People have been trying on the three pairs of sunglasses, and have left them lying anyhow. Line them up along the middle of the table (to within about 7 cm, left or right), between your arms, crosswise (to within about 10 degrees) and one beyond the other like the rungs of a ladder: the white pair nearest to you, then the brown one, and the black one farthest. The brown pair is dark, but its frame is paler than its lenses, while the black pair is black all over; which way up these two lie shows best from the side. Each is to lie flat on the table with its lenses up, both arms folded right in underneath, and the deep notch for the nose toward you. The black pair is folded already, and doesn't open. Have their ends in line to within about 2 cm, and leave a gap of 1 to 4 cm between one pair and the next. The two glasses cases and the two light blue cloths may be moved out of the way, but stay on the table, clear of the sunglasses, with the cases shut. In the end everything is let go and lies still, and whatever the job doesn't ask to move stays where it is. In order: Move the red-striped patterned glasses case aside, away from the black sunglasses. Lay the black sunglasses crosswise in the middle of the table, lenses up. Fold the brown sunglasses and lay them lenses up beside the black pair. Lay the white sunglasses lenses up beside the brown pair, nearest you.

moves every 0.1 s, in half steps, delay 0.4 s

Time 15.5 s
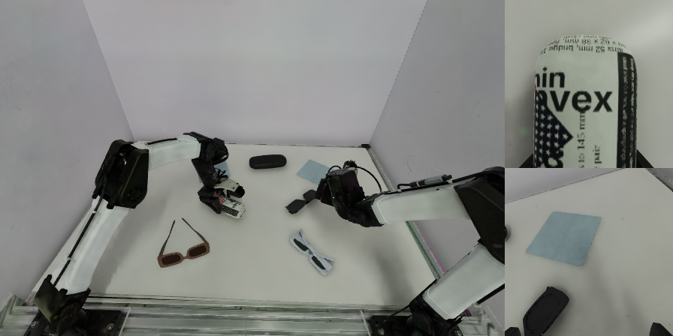C541 R571645391519553583594515469087 L476665389534592478457495410058

R483508475478530496500 L429468519502506494500
R468504478475532498500 L421470521500506494500
R475500481480526495500 L435470515500504494500
R482502474480526495500 L429470519502504494500
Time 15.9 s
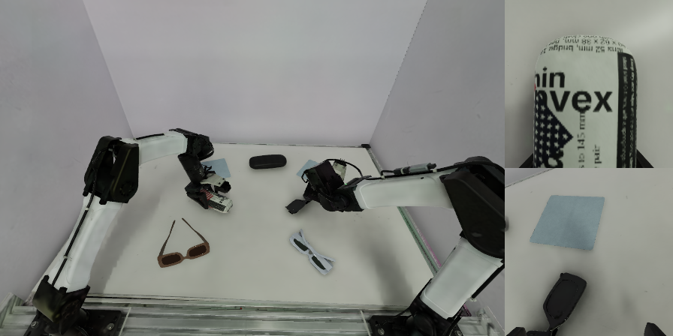C541 R563646390524562575590515459079 L465664394535592480457496410058

R485504471477528494500 L430472524502504494500
R466500475476528496500 L420472527502506494500
R473500475480522497500 L436474524502504494500
R469504468475524498492 L457486512
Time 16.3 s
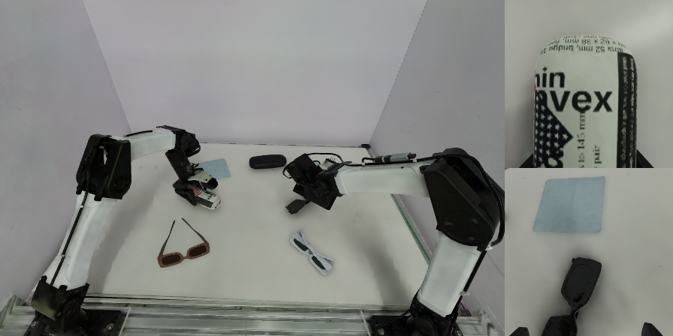C541 R555646390528570566585514449076 L454664398535591479457496410058

R472504465471524498492 L482498496494504498500
R461500471471526498494 L498500489494506498500
R477504469476518496500 L501500490494504498500
R490506462477518494495 L503502491494504498500
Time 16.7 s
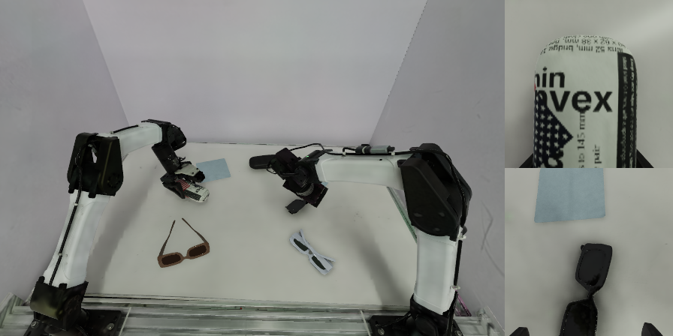C541 R548645390532575557579512439075 L444661403537591482457500410058

R499504461477516492500 L503502491494504498500
R491498471481514493500 L503502492
R490500473484512492500 L502504494
R496502471484510492500 L504502495
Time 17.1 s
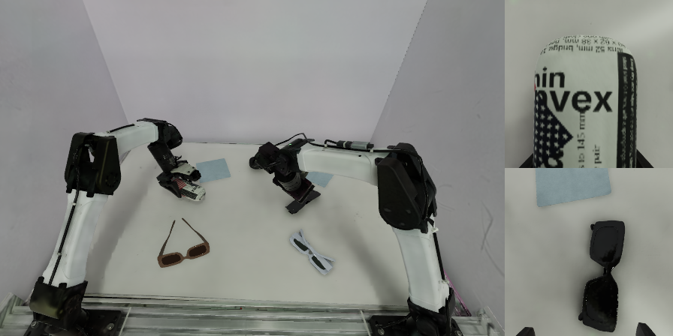C541 R539645390534582546571510431067 L442660403537591482456500410058

R497502471484508490500 L503500499
R499500474484508490500 L504498501
R498500476486508491500 L504496501
R501502475486506491500 L504498501
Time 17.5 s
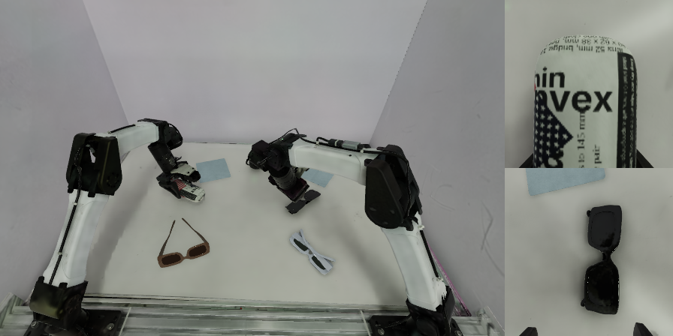C541 R535645389534585541567508427065 L442661402536591480455498411058

R507502473489504490500
R513500475489504490500
R514500478491502488500
R513500481493502489500
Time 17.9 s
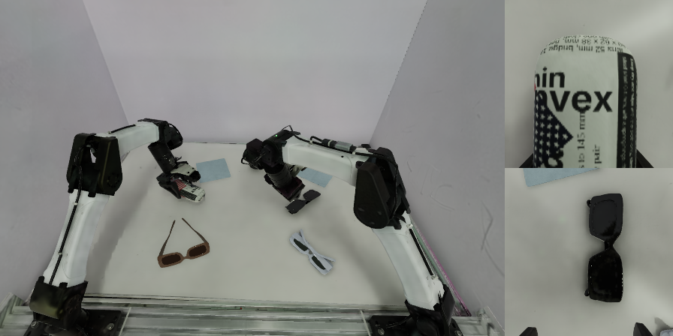C541 R532645389534587536565506424065 L442660402537591479455498411058

R514502484493500489500
R512500485495500490500
R510498491498500493500
R506496496
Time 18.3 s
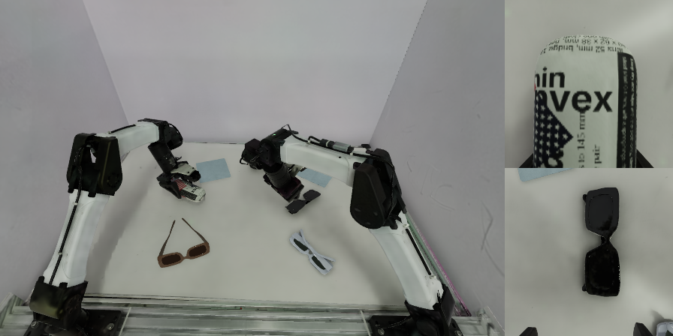C541 R532645388535588533563504423065 L442660402537590479455498411058

R504496501
R503496503
R502496505
R502496505
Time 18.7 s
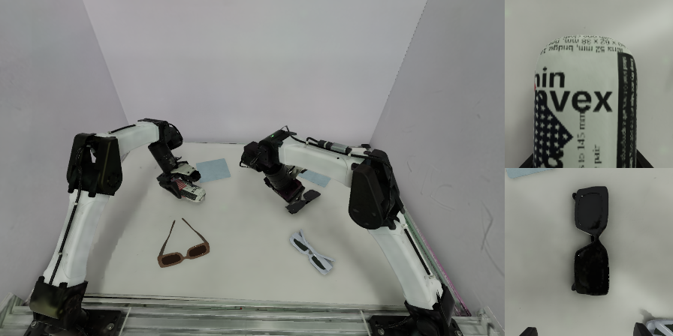C541 R533645385538587531563500423065 L442660402537590479455498411058

R502498505
R501498504
hold
hold
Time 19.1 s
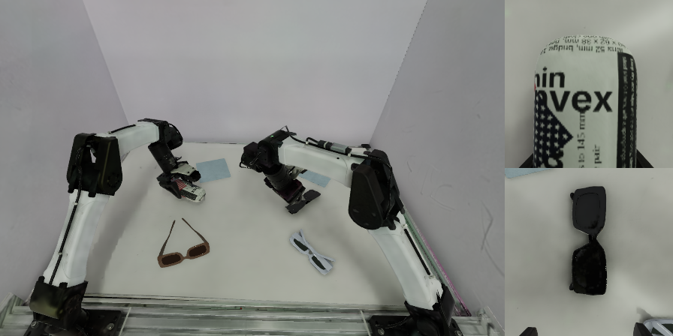C541 R533645385539587530563499423065 L442660402537590479455498411058

hold
L500520500
L500540500
R506516508490502499500 L500548500
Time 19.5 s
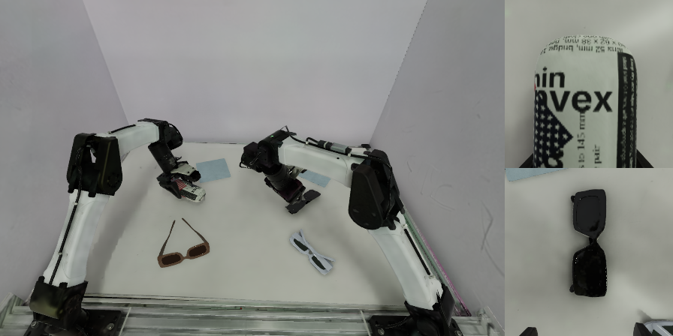C541 R534645385539587531563499423065 L442660402537590479455498411058

R512532515480504497500 L499552497
R519548519470504496500 L500540500
R529562513460506492500 L499526502
R545576505464504494500 L501518503502498501523
R549582500472502496500 L500514500502498501523
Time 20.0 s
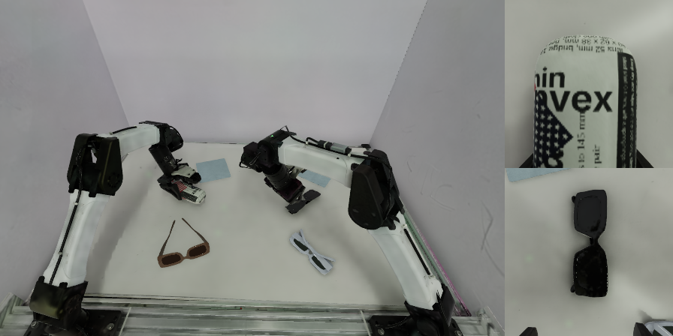C541 R533645386539587531563500423065 L442664402537590479455498411058

R545578493479498499500 L499514497500498500516
R529564502490498505500 L494500498
R516546514498498512500 L489486502
R507520517502500513500 L481470506
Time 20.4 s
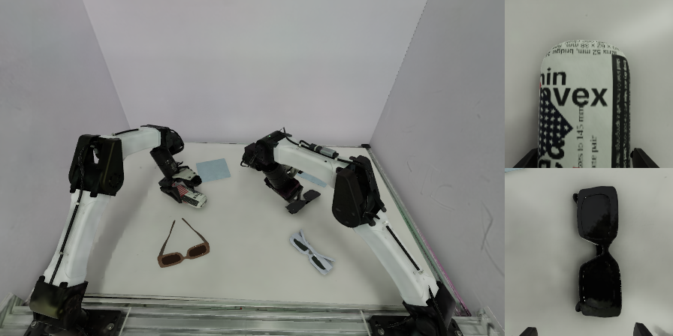C541 R536654391543588521561489421065 L442666403538590479455498411072

R503504516502500513500 L476456508
R502498511502500513500 L478452509
R504500506499500510500 L473460503
R505500504499500510500 L473470499
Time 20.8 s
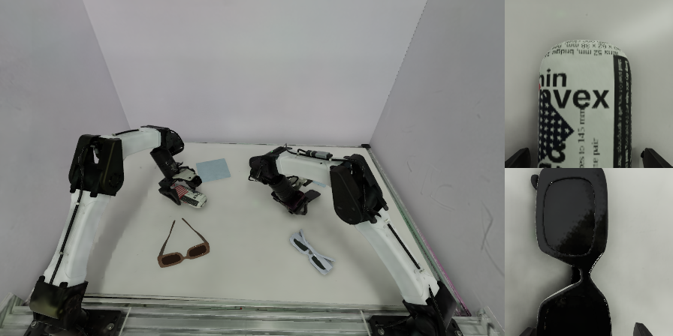C541 R543667389547587515560480423064 L442666402538590479455498411080

R505500504497500508500 L474478495
R505502504497502508500 L478482496
R505502504495502507500 L478484496
R507504505495502507500 L477486498
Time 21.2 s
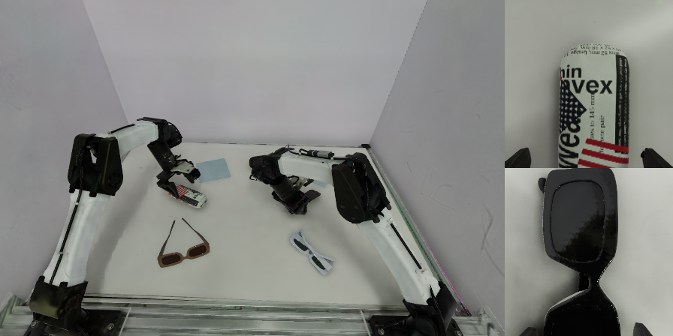C541 R543668390545588517561483423064 L442659405538590481456500410080

R507504505495502507500 L477486498
R507504505497502508500 L479492499
R507504505497502508500 L482496498
R507504505495502507500 L484500497
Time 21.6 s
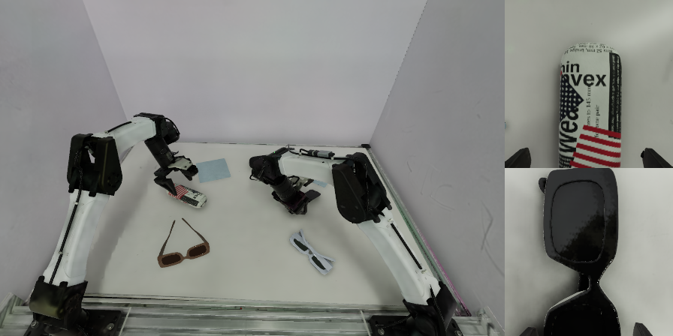C541 R543668390545588517561484423064 L440656405538590481456500410080

R508504503495502507500 L485502499
R508504503495502507500 L485502499
R506504502495502507500 L485502499
R504504499496502505500 L487502500
